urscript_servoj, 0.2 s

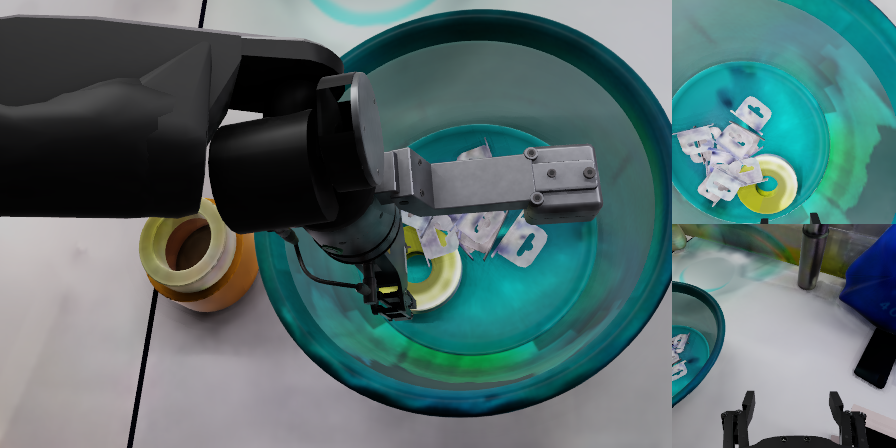R joints -25 40 57 -119 12 55 70, 365 -421 250, 75 30 -59, 39 -92 1, 70. L joints -109 1 121 -94 -111 60 2, 333 -43 97, 1 2 -100, -99 -16 -1, 40. Camera 172 -189 724, 29 30 -91, 10 -95 -28
servoj([-0.4306, 0.6990, 0.9967, -2.0811, 0.2152, 0.9549, 1.2160]) # right
rq_move(0) # right
servoj([-1.8963, 0.0255, 2.1204, -1.6492, -1.9433, 1.0410, 0.0333]) # left
rq_move(110) # left

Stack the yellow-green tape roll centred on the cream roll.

servoj([-1.8994, -0.0048, 2.1495, -1.6317, -1.9691, 1.0163, 0.0357]) # left
rq_move(108) # left
